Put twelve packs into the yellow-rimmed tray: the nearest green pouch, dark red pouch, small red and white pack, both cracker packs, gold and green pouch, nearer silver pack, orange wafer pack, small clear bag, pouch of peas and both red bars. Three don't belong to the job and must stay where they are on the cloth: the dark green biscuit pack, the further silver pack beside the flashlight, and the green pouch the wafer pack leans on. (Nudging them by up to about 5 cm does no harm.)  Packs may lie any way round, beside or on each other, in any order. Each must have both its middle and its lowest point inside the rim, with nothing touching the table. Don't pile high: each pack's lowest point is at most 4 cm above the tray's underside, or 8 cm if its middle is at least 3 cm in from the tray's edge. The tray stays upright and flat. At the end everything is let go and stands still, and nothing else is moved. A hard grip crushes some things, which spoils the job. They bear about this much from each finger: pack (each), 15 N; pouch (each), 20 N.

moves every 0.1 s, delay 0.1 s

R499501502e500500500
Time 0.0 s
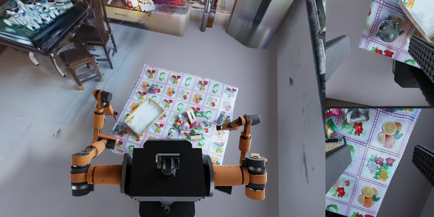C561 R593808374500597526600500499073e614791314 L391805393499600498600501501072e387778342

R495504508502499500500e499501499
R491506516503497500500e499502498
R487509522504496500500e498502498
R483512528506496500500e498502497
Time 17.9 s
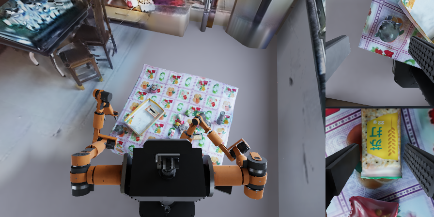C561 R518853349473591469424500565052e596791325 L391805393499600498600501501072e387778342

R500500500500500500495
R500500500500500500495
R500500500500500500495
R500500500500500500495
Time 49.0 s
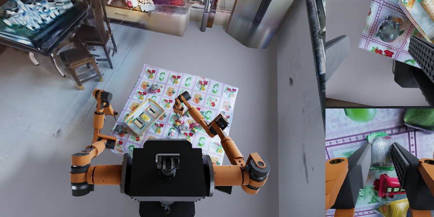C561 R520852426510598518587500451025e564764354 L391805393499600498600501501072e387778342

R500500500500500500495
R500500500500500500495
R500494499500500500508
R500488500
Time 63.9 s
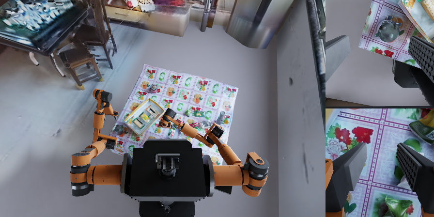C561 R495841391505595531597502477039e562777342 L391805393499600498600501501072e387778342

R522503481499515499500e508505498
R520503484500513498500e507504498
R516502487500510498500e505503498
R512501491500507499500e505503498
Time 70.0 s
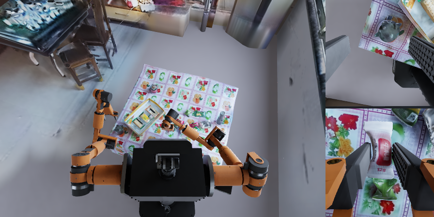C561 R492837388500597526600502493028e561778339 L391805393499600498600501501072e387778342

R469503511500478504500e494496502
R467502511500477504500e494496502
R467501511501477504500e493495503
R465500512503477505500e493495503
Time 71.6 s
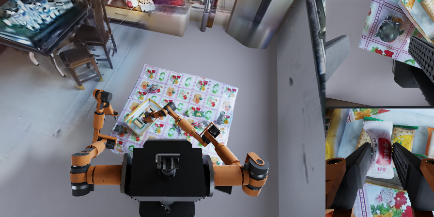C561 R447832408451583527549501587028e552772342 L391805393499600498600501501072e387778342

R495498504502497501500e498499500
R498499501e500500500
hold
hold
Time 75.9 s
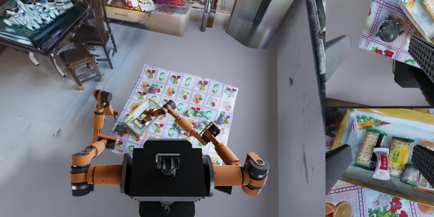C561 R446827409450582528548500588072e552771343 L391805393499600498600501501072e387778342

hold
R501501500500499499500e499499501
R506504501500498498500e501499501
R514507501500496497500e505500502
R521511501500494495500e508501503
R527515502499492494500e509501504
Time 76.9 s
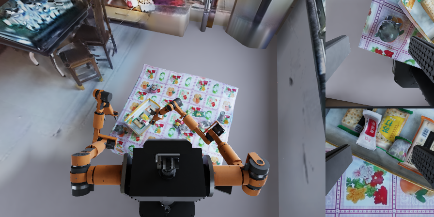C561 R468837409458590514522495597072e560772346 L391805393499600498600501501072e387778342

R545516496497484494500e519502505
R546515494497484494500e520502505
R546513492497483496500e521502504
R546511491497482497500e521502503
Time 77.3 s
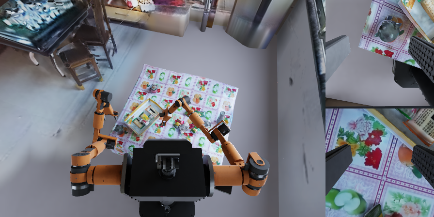C561 R487843406463593501495497600072e568772348 L391805393499600498600501501072e387778342

R546509490496482498500e521501503
R543506488496481500500e521501503
R542504488496482502500e521501502
R539502488497483503500e521501501
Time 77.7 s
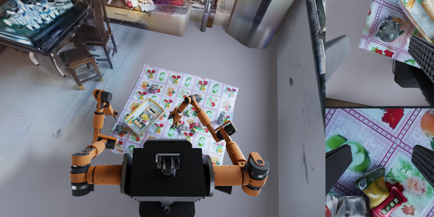C561 R505845401464592486467502594072e577773349 L391805393499600498600501501072e387778342

R536499488497484504500e520500501
R533498488497485504500e518500501
R530497489498487504500e516500501
R525497491498488505500e515500500
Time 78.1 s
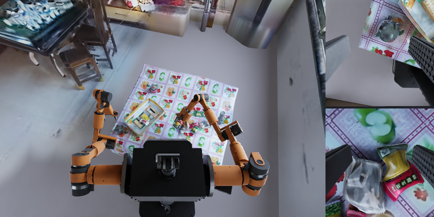C561 R517845397463590476449502586072e583773349 L391805393499600498600501501072e387778342

R521497492498490505500e512499501
R517496493499492504500e510500500
R512497495500494503500e507500499
R507499497500497501500e504500500
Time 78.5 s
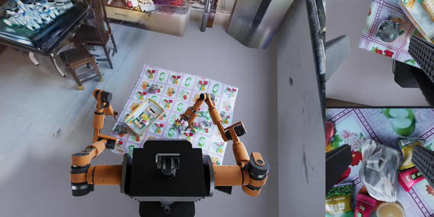C561 R524843394461587470438500579072e588773349 L391805393499600498600501501072e387778342

R503499499e501499500
hold
hold
hold
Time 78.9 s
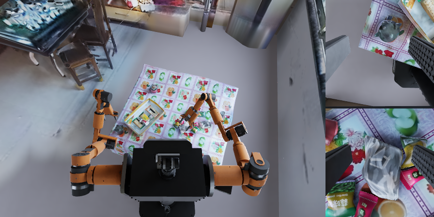C561 R525843394461587469438500578072e588773349 L391805393499600498600501501072e387778342

hold
R500506500e498500500
R501518499499499501500e496501499
R501520499e495501499
R500510499e497501500
R500502500
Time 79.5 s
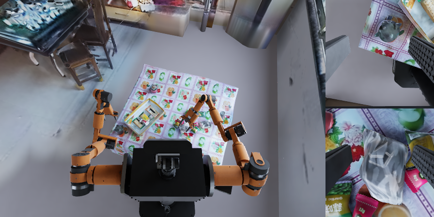C561 R525849394460586468437500578072e587773349 L391805393499600498600501501072e387778342

hold
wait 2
R499506499501499499500
R498512499
R498510499
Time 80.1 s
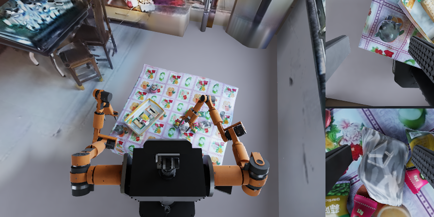C561 R525851393461587469437500577072e586773349 L391805393499600498600501501072e387778342

R499507499500500500495
R500507500500500500495
R500505501500500500495
R499502501500500500495
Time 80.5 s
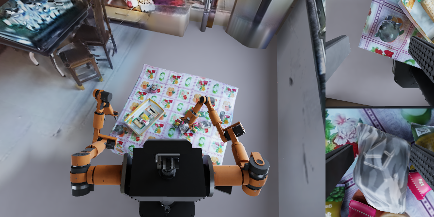C561 R525854393461587468436500577067e585774349 L391805393499600498600501501072e387778342

R499500501500500500495
R500499500500500500495
R500500500500500500495
R500500500500500500495
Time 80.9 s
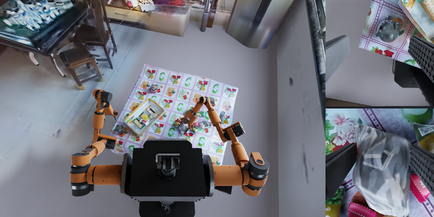C561 R524854393461587468436500577062e585774349 L391805393499600498600501501072e387778342

R500500500500500500495
R500500500500500500495
R500500500500500500508
hold
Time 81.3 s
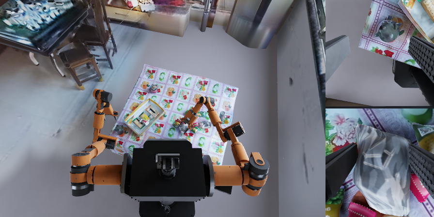C561 R524854393461587468436500577060e585774349 L391805393499600498600501501072e387778342

R500495500
R500490500
R499487500
R500486500
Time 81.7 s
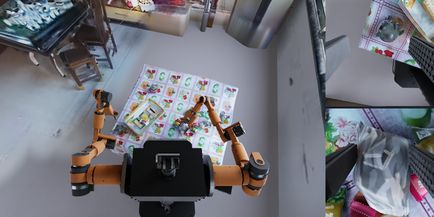C561 R524851393462587468436500577060e586773349 L391805393499600498600501501072e387778342

R500485500
R500487500
R500488500e497500500
R500486501e496500500
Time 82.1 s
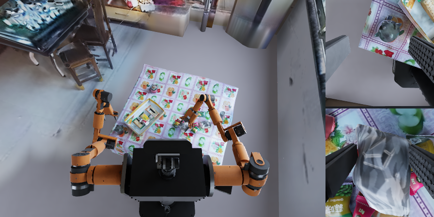C561 R525844393462587469436500577060e587773349 L391805393499600498600501501072e387778342

R500486500
R500486500
R500489500
R500488500
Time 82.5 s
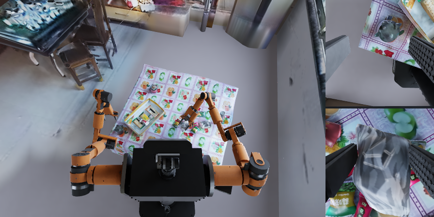C561 R524840393462587468436500577060e586773349 L391805393499600498600501501072e387778342

R500487500
R500486501
R500487500
R500488500
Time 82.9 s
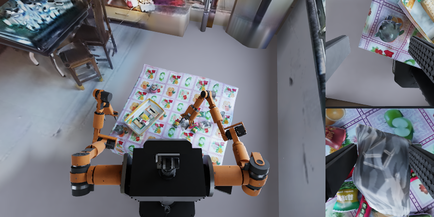C561 R524834393462587468436500577060e587772350 L391805393499600498600501501072e387778342

R500488500
R500492501
R500498501e495500499
Re495501499
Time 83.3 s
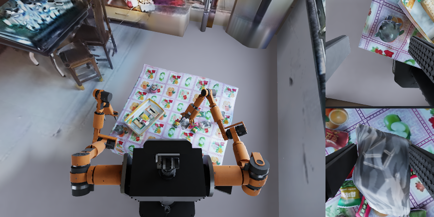C561 R525831394462587469436499577060e587771350 L391805393499600498600501501072e387778342

hold
hold
hold
R499500500500501499500e498500500
R497502502500503498500e498500500
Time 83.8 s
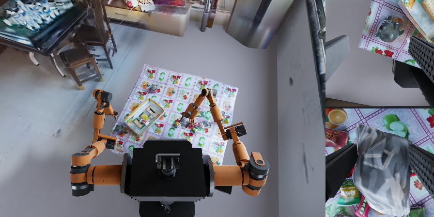C561 R524831394462587469437500577060e586771350 L391805393499600498600501501072e387778342

R495504505500505497500e497499501
R494506508501507496500e496500501
R491507511502509495500e494500500
R489508514502511494500e493500500
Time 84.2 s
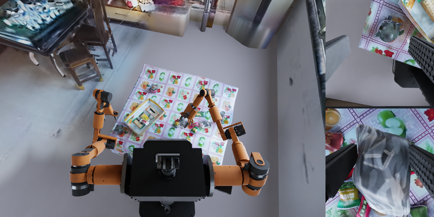C561 R522834396464589473445503584060e585771350 L391805393499600498600501501072e387778342

R487509516503513494500e492500500
R485509518504515494500e492501499
R484509519504517494500e491500499
R482508521505518495500e489500500
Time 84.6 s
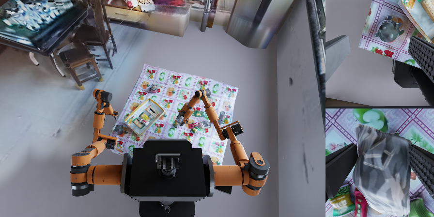C561 R515838405468594487470502595060e580771350 L391805393499600498600501501072e387778342

R480506522506518495500e489499500
R479505523506519496500e488498501
R477503525507520498500e487499500
R475501525507520499500e487499500
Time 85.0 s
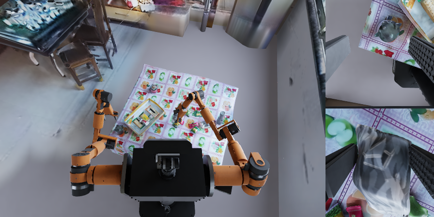C561 R506840415471596505500495600060e576771350 L391805393499600498600501501072e387778342

R473499524507520501500e487498500
R472495524508519502500e487498500
R471493523508519503500e487499499
R468491522509518505500e487499499
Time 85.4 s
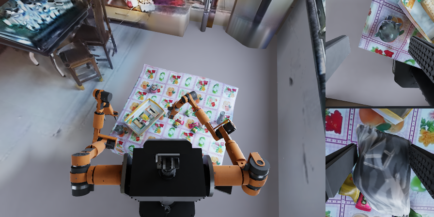C561 R496839424472594521527486595060e571770350 L391805393499600498600501501072e387778342

R467489520509517507500e488499499
R467487518508516508500e488498499
R468485516507514509500e488498499
R467484514506513510500e489498499
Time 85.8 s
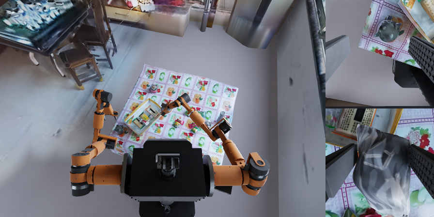C561 R483834432470587539552480583060e566770350 L391805393499600498600501501072e387778342

R468484511506512510500e490498499
R469483509506510510500e491499499
R471484507505508510500e492499498
R473484505504507510500e492499499
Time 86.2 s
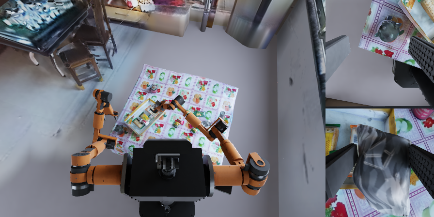C561 R470827437464578551567484572060e563769349 L391805393499600498600501501072e387778342

R476486503503506509500e493499499
R480488502503505508500e494499499
R483489501502503506500e495499499
R488492500501502504500e496499500
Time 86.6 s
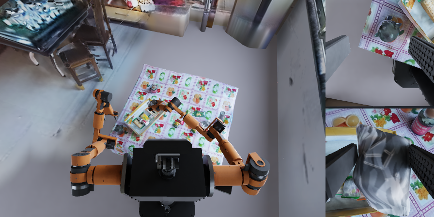C561 R461822438460572557574489566060e560769349 L391805393499600498600501501072e387778342

R492495499501502503500e498499500
R497498500e499500500
hold
hold
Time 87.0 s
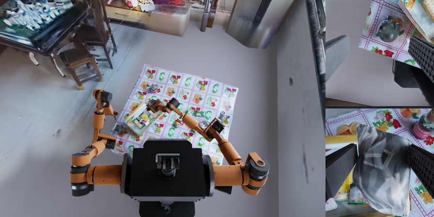C561 R460821438459570558576490565060e560769349 L391805393499600498600501501072e387778342

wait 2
R500506500
R500512500
R500514500
R499514500e492507490
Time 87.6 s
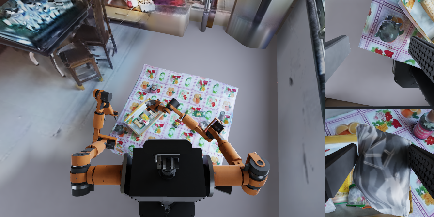C561 R460824438459570559576491564060e559770348 L391805393499600498600501501072e387778342

R499509500e492506490
R499510499
R499513500
R500514500
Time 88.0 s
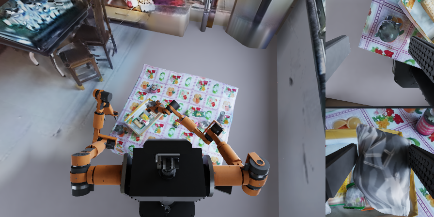C561 R459829439459570559576490564060e557772345 L391805393499600498600501501072e387778342

R500514499
R500509499
R499509499
R500512500
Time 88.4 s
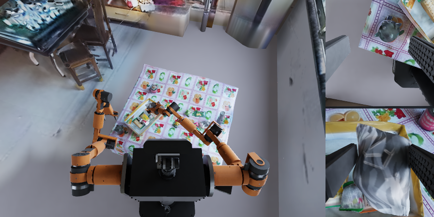C561 R460834439459570559576490564060e556772344 L391805393499600498600501501072e387778342

R500515500
R500514500
R499509499
R499506499
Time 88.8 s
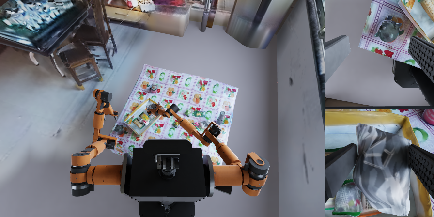C561 R460839439459570559576490564060e555773343 L391805393499600498600501501072e387778342

R500506500
R500504500499499500514
R500501500499499500509e496502496
R500500500500500500507e496503495
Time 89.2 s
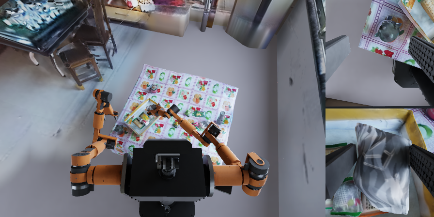C561 R459840439459570558575490565069e554773342 L391805393499600498600501501072e387778342

hold
hold
hold
R500495500
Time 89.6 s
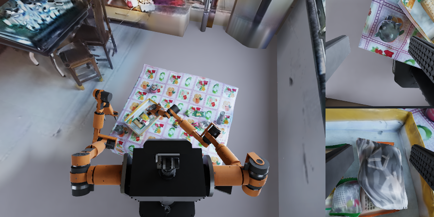C561 R459840438459570558575490565069e554773342 L391805393499600498600501501072e387778342

R500490500
R500487500
R500486500
R500485500
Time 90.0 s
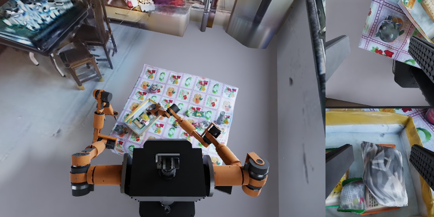C561 R459836437458571557575491566069e554773342 L391805393499600498600501501072e387778342

R500489501
R500489501500500500495
R501487500500500500495
R500485500500500500495
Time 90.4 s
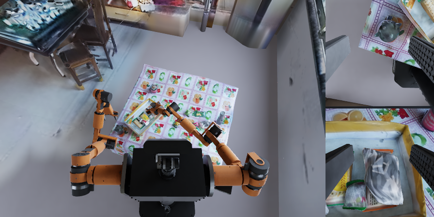C561 R459830437458571557575491566064e555772343 L391805393499600498600501501072e387778342

R500488501500500500495
R500489501500500500495
R501489501500501500495
R501493501500501500495
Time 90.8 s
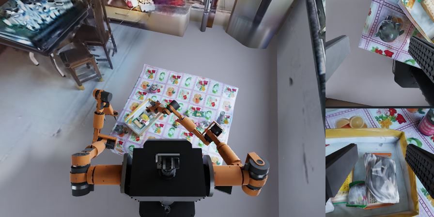C561 R459826437459571557575491565058e556772344 L391805393499600498600501501072e387778342

R500498500
hold
hold
hold
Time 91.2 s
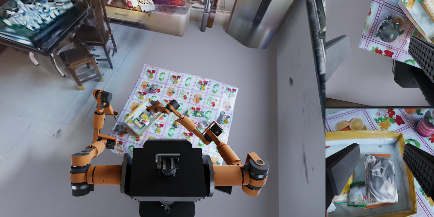C561 R459826438459571558575491565055e556772344 L391805393499600498600501501072e387778342

R501501498e501501499
R502504491497502500500e502503498
R503508482494505501500e502504497
R504512473491507501500e502506496
R507515465489508500500e502507494
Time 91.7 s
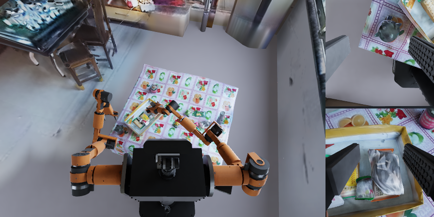C561 R460828431462575554580497560055e557773343 L391805393499600498600501501072e387778342

R511517459488511500500e503508493
R514518453487513500500e504509492
R518517450486515499500e504509491
R522516447487517498500e503509491
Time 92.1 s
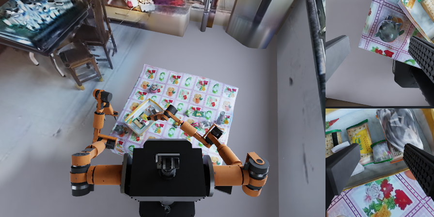C561 R466835411471585545590508542055e558776340 L391805393499600498600501501072e387778342

R525514446488517497500e504510490
R528513446489518496500e503509490
R530510448491519496500e503509490
R530507450493518495500e503509490
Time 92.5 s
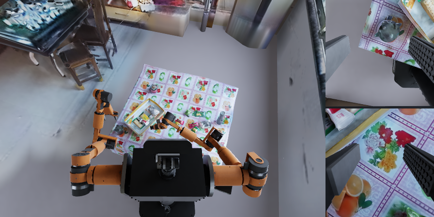C561 R477840389487592536599509514055e560780336 L391805393499600498600501501072e387778342

R530505455494517495500e503508491
R529502460496516496500e503507492
R526500465497514496500e503506493
R522500472498512497500e502505494
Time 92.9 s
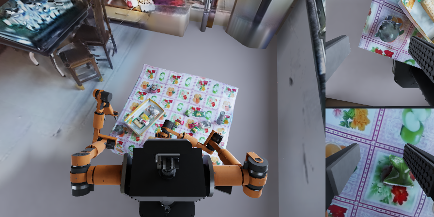C561 R489841371502595531599502488055e561783333 L391805393499600498600501501072e387778342

R516499480499509498500e502504495
R509499489500504498500e501502497
R503500496e500501499
hold
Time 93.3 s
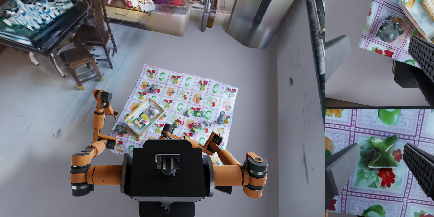C561 R494841366507595530598499480055e562784332 L391805393499600498600501501072e387778342

hold
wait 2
R500506500e501502498
R500517500e504505495
R501519499e504505494
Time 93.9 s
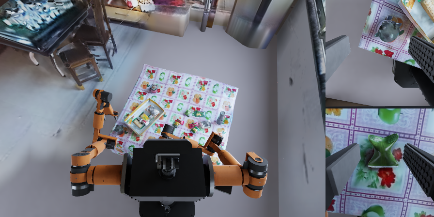C561 R494844366506595531598500481055e562785331 L391805393499600498600501501072e387778342

R501510499e502503497
R500503500
hold
hold
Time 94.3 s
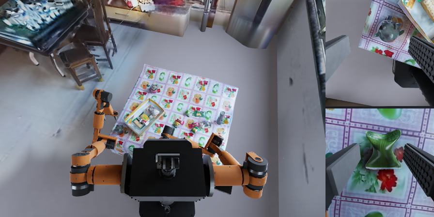C561 R494847366506595530598500480055e563787329 L391805393499600498600501501072e387778342

hold
R501506500499500500495
R501512500499501500495
R501513500500501500495e499510483
R500510500500500500495e498511480
R500509499500500501495
